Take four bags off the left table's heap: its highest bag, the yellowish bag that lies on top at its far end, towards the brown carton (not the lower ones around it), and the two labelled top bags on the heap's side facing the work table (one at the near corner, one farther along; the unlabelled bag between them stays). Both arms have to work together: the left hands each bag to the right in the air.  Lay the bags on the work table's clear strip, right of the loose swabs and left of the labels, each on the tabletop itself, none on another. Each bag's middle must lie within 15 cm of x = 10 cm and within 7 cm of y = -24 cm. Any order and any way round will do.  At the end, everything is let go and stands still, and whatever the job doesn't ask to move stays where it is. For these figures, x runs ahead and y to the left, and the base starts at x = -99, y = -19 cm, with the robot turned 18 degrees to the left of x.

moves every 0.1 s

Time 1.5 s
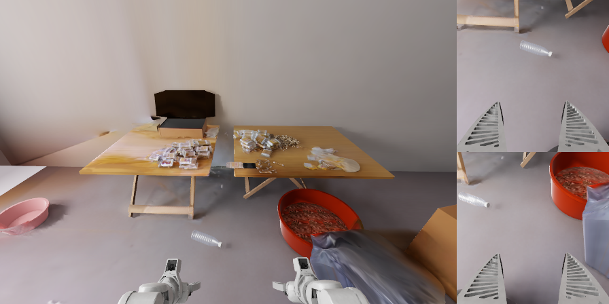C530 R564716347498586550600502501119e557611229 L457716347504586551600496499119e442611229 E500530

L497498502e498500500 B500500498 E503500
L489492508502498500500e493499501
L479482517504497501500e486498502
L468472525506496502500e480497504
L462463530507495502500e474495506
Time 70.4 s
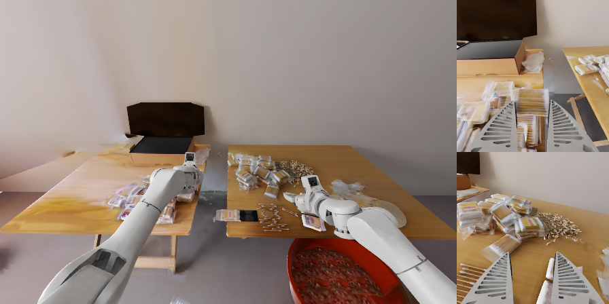C530 R573642406495550586597483515084e595603252 L458638433491556582600509504064e429589287 E500530

R491497499503492496500 L510501489502510505490
R490497499503491496500 L510500489503510505490
R491497499503491496500 L510501489503510504490
R492498499503492496500 L511501490503510504490
R492498499503492496500 L511501490503510505490
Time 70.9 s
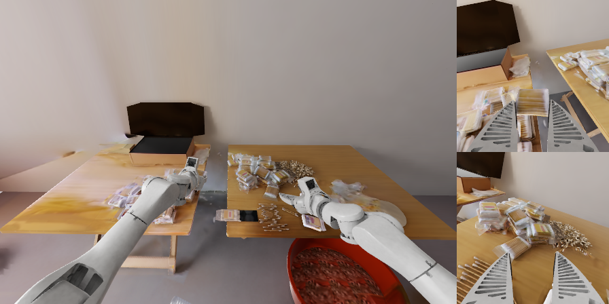C530 R568640406486546587593476528084e601600250 L463637429502551586598515489064e422589282 E500530

R491498499502492496500 L511501490503510505490
R491498499502492496500 L511501490503510504490
R491496500503491496500 L511501489502510504490
R492495501504491497500 L511501489502510505490
R492496502503492497519 L511500490503510505490
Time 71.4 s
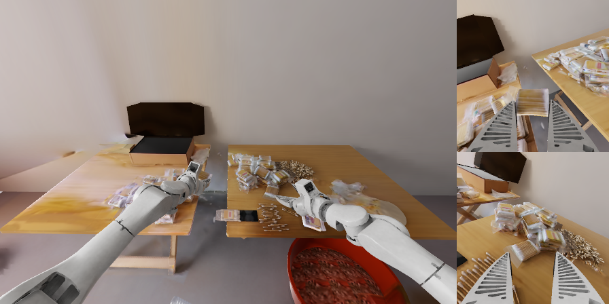C530 R562640404473544586585468543089e607597249 L470637424515547587592525471064e413586279 E500530

R491497501503492496519 L511500490503510504490
R491494502504492496510 L511501490503510504490
R491495501503491496500 L512501490503510504490
R491495501503491496500 L513501489503510504490
R492494502504492496500 L512501490503510505490
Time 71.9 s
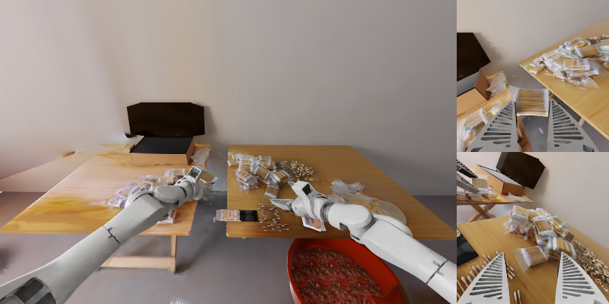C530 R556640403463542583574460554103e610594251 L476636420527544586584534457064e407583276 E500530

R491495502503492497500 L512502490503510505490
R491495502503491497500 L512500490503510504490
R492494503504492496500 L513499491503510504490
R491494502504492496500 L513499491503510504490
R490494502503491497500 L512499491503510504490
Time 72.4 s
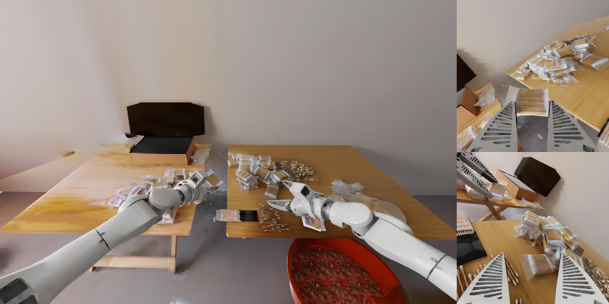C530 R551639403454541579564453561103e612593253 L482636416538542583573541445064e404580275 E500530

R491494503503492497500 L511500492503510504490
R491493503504492496500 L511500492503510504490
R490494502504491496500 L511500492503510505490
R491493502503492497500 L511500491503509505490
R491493503503492497500 L512499492503509504490
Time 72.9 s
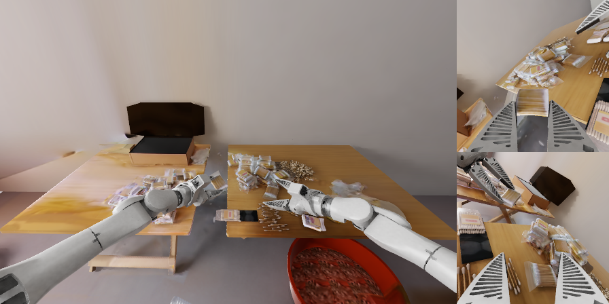C530 R546638402444540572550447568103e612591257 L488636411549541577559550436064e401576276 E500530

R490494503504491496500 L513500491503510504490
R490493503504492497500 L512500492503510504490
R490492503504492497500 L512499492503510504490
R489493502503491497500 L512499493503510504490
R490492503503491497500 L512499493503510504490
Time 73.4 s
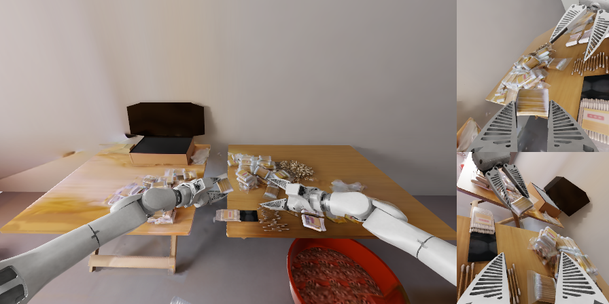C530 R540638401435541564533440573103e610590263 L495636407560541568540558429064e401573279 E500530

R490491504504492497500 L512498493503510504490
R489491504504492497500 L513498493503510504490
R489492503504491497500 L513498493503510504490
R489491503504491497500 L513497494503510504490
R489491503503492497500 L514496494503510503490
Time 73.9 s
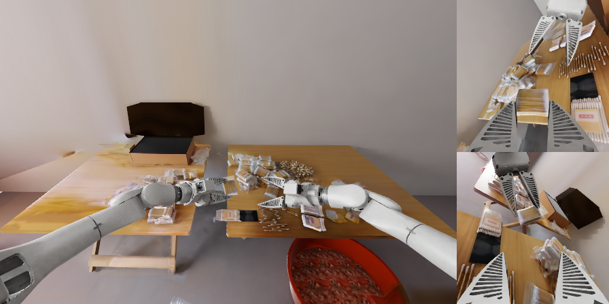C530 R535637401429542556519435574103e608589270 L500635403568543560524564427064e401571282 E500530

R489490503503492497500 L515495495503510503490
R490490504504492497500 L515495496503510504490
R494491504503495498500 L510495499502506502490
R492490504502496499500 L510494500502506502490
R489490502502494498500 L513495498502508503490
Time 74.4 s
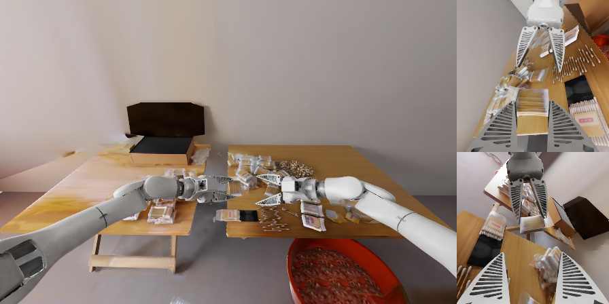C530 R530635400424545548506432573103e605587277 L506633401574545550508568427064e404568287 E500530

R487487503502495498500 L515490500503507502490
R487486504502498499500 L515490500502504501490
R487489503502498500500 L515492499501503501490
R487490503 L515493499501504502490
R487489502501498499500 L515493499501504501490
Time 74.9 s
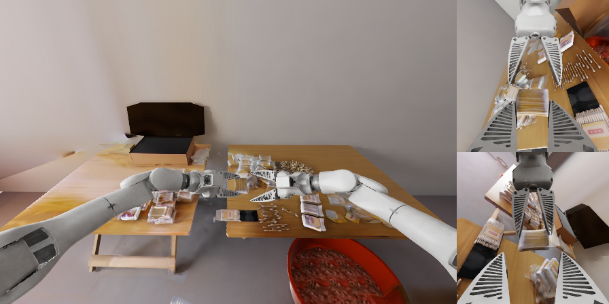C530 R524630401422545545501430571103e603586280 L512629402576545546501571429064e406567291 E500530

R490491502 L512493500
R492491504 L510495499
R496495503 L507499498
R499497502 L504501498
R500498502 L502502498
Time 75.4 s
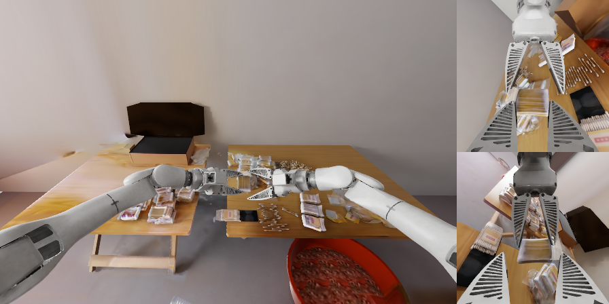C530 R521628401422545544500429571103e603586281 L515626402577545545500571430064e407566292 E500530

R500499503 L502502499
R501499503 L502502499
R501499502 L502502498
R501499502
hold
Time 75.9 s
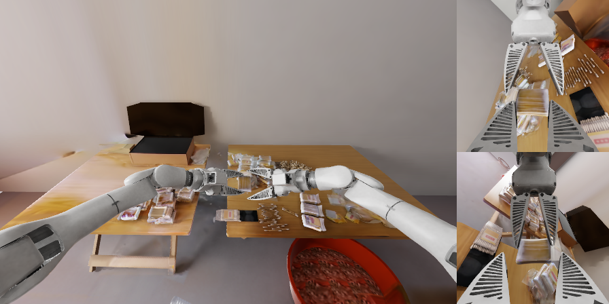C530 R521628401422545544500430571103e603586281 L515627401577545545500571430064e407566292 E500530

hold
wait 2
R498500501500500500460
R497499501500500500460
R498500500500500500465
R499500500500500500483
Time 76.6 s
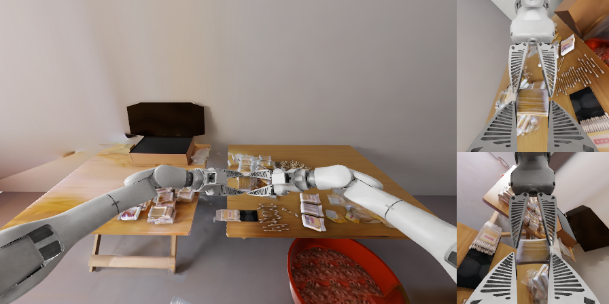C530 R521628402423545544500430571064e602586281 L515627401577545545500571430064e407566292 E500530

R499500500500500500484
R499500500500500500484
L500500500500500500534
L499500500500500500534
R502499500 L496500500500500500523
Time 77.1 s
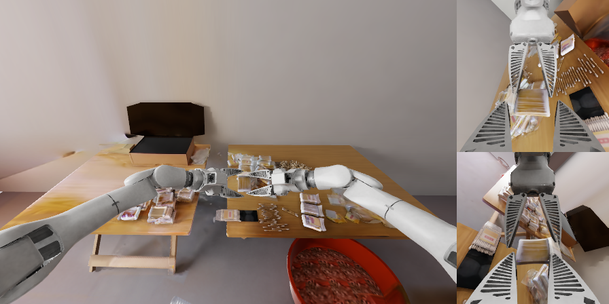C530 R521628402423545544500430571064e602586281 L515627401577545545500571429092e407566292 E500530

R506500500 L493499500
R511500501 L489498501
R513499501 L487496501
R514498501500502502490 L485495502
R515497501499503502490 L485494502
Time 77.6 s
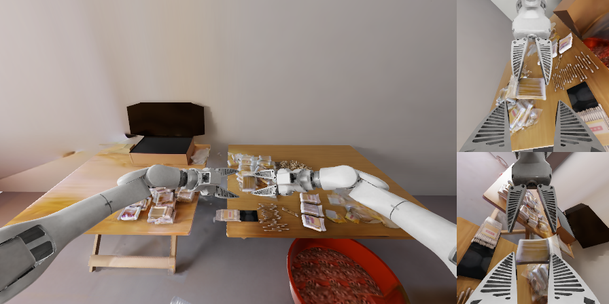C530 R526628402423545546501430571064e604585280 L510626401577546545499571429095e405565291 E500530

R515500500498505503490 L485493502
R516501502498507503490 L486492502
R516504501497509504490 L486491501
R516504501496510505490 L487490501
R516506500496510504490 L488489501
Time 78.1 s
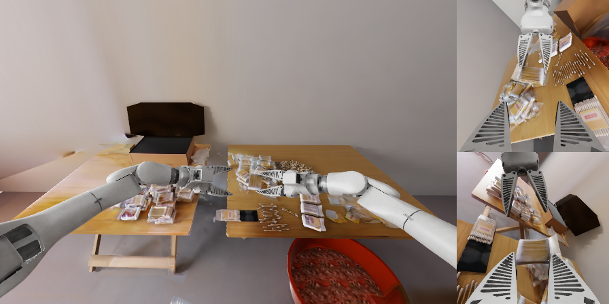C530 R533628404427542553514433573064e607587274 L504624401577546545499571429095e402563289 E500530

R516505501496510504490 L489489501
R516505501496511504490 L490488501
R516505501496511504490 L493489502
R515506500496510504490 L495491502
R516506501496510505490 L497493502
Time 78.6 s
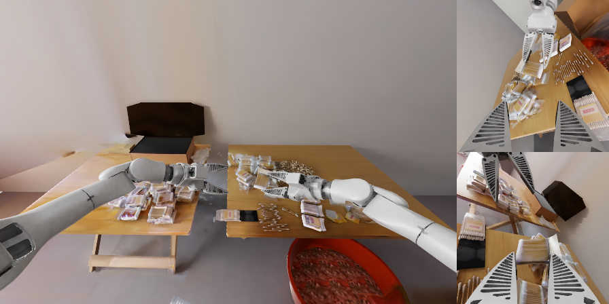C530 R541629405435540565534439572064e611588266 L499621401577546545499570429095e400561288 E500530

R516505502496510505490 L499494502
R515506502496510504490 L500494502
R515505502497510504490 L500494502
R515505501497510504490 L500495502
R515506501496510504490 L500495502
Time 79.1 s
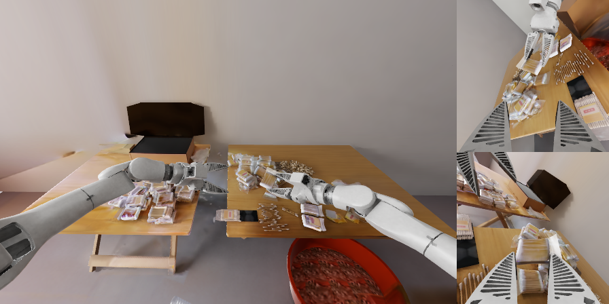C530 R548630407445540574551446567064e612589261 L499620401577546545499571429095e400561288 E500530

R515506502496510505490 L500496501
R515505502496510505490 L500498501
R513506502496510505490
R513506502497510504490
R514506502497510504490
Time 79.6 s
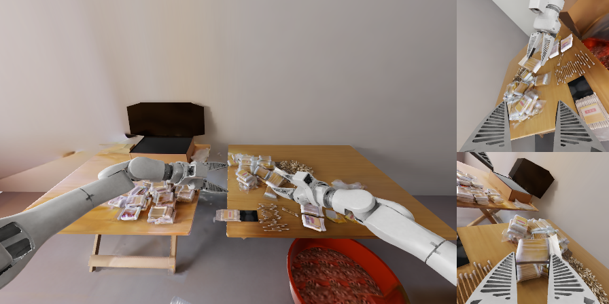C530 R556632410456540580566454559064e612591257 L499620401577545545500571429095e400561288 E500530

R514505502496510505490
R513505502496510505490
R513506503496510505490
R513506503496510505490
R513505503497510505490
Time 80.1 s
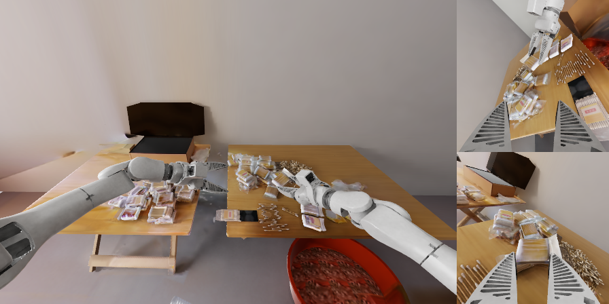C530 R563634412468542585579463548064e609594256 L499620401577545545500571429095e400561288 E500530

R513505502497510505490
R513506502496510504490
R512506503496510504490
R512504504497510505490
R513502505497510505490
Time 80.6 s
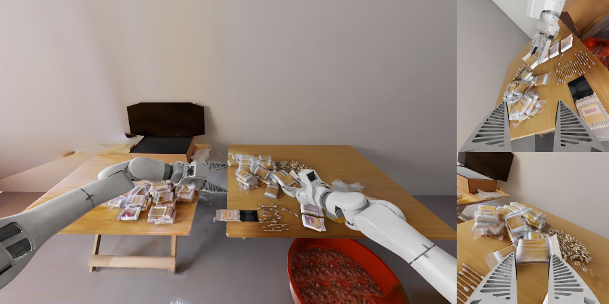C530 R570637413481545587589471535064e604597257 L499620401577545545500571429095e400561288 E500530

R513503504497510505490
R512503505497510505490
R511504505497510505490
R513503505497510505490
R513504505497510505490
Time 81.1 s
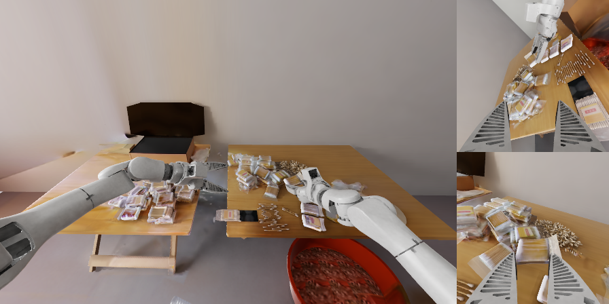C530 R577639416493549587596480519064e597600260 L499620401577545545500571429095e400561288 E500530

R512504505497510505490
R512505505497510505490
R512505505497510505490
R511505505497510505490
R511505505497510505490
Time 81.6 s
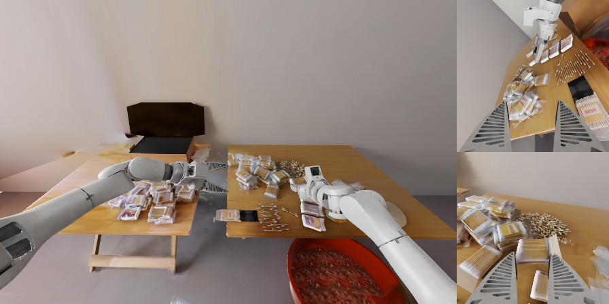C530 R584642418505554584599487502064e588602265 L499620401577545545500571429095e400561288 E500530

R511505505497510505490
R511505505497510505490
R511505505497510506490
R511506505497510506490
R510506505497510505490
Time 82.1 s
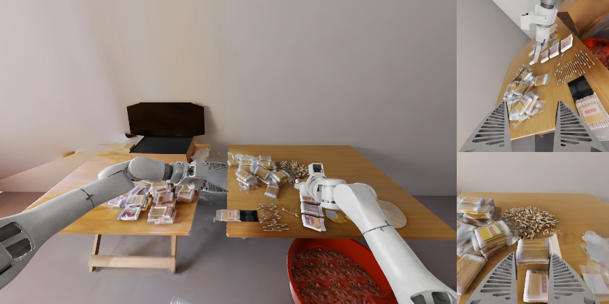C530 R591645420516559579599495484064e579602272 L499620401577545545500571429095e400561288 E500530

R509507505498509505490
R508506505498508505490
R505503503499505503490
R504502503499504502490
R508506503499504502490
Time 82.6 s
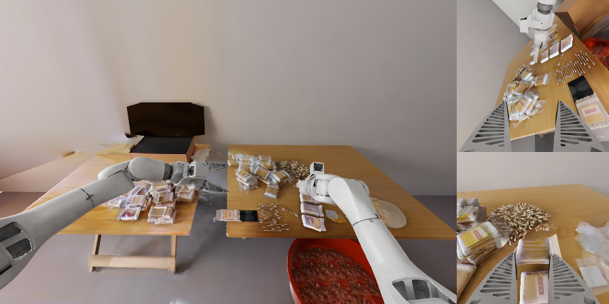C530 R594648421521562575596498474064e574600277 L499620401577545545500571429095e400561288 E500530

R507505504499503502490
R508503504
R508502504501502501490
R508503503
R507502503
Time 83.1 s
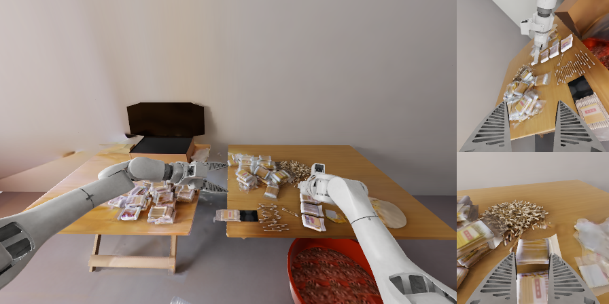C530 R596650422522563574596500472064e573599278 L499620401577545545500571429095e400561288 E500530

R507502502
R507502503
R507502503
R506502502
R504501502
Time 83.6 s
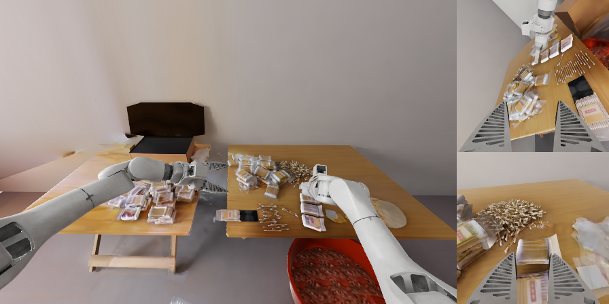C530 R599652423522563574596500471064e574599279 L499620401577545545500571429095e400561288 E500530

R504502502
R503501502
R503500502
R502501502
R502501502
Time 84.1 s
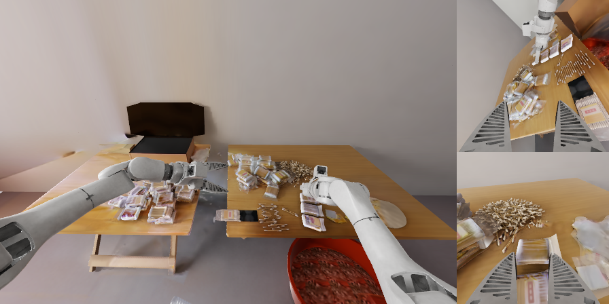C530 R600654423522563574596500471064e575599279 L499620401577545545500571429095e400561288 E500530

R502501502
R502501502
R502501501
R502501501
R502502501
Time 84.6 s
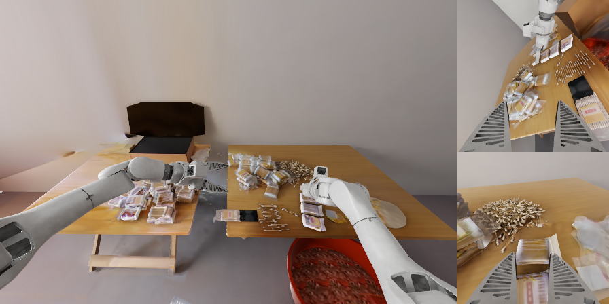C530 R600654424522563574596500471064e575599279 L499620401577545545500571429095e400561288 E500530

R502502501
R502502501
R502502501
R502501501
R502500501
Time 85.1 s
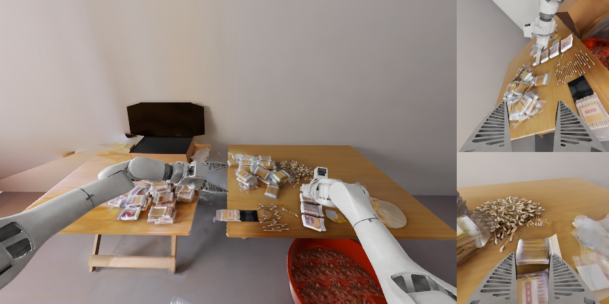C530 R601656424522563574596500471064e575599279 L499620401577545545500571429095e400561288 E500530

hold
hold
hold
hold
hold
R500501500500500501523
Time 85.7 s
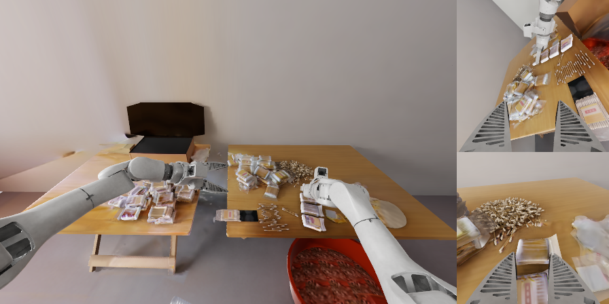C530 R601655424522563574596500471067e575599279 L499620401577545545500571429095e400561288 E500530

R500502500500500501523
R500500500500501500516
R500498500
R500492499
R500488498
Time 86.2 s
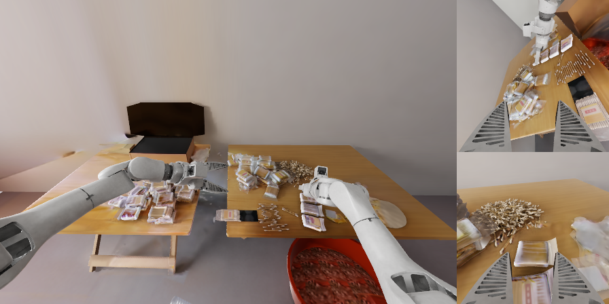C530 R601653424523562575596500470085e575599279 L499620401577545545500571429095e400561288 E500530

R500487496
R500489494
R500489493
R500489493
R500489493
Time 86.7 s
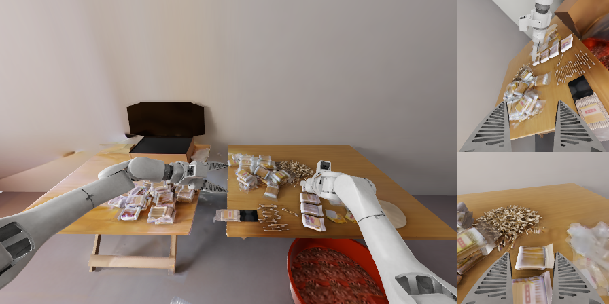C530 R601646422523562575595500470085e575599278 L499620401577545545500571429095e400561288 E500530

R499490493
R499492494
R499495495
R499499497
R499502498
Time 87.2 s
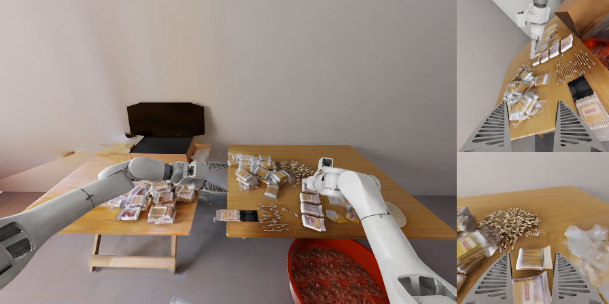C530 R601642421523562575595500470085e575599278 L499620401577545545500571429095e400561288 E500530

R499502498
R499502498
R500502498
hold
hold
hold
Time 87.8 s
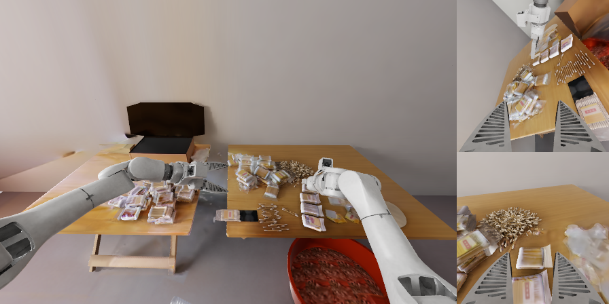C530 R601642420523563574595500470085e575599278 L499620401577545545500571429095e400561288 E500530

hold
hold
hold
hold
hold
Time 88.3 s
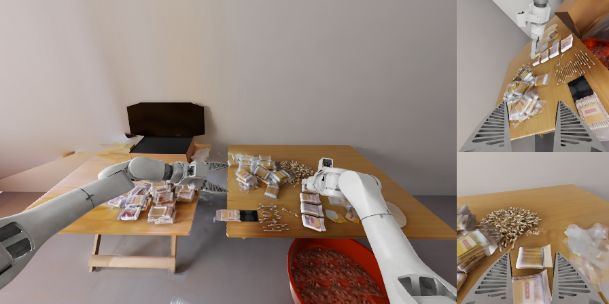C530 R601643420523563574595500470085e575599278 L499620401577545545500571429095e400561288 E500530

hold
hold
hold
hold
hold
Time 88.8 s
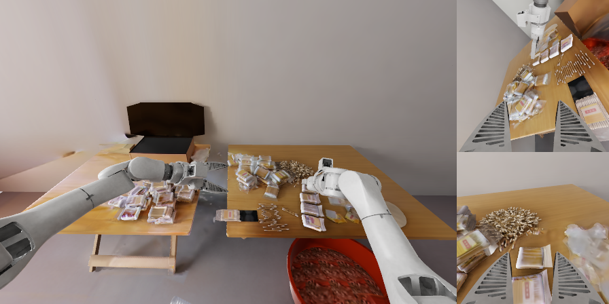C530 R601643420523563574595500470085e575599278 L499620401577545545500571429095e400561288 E500530

done
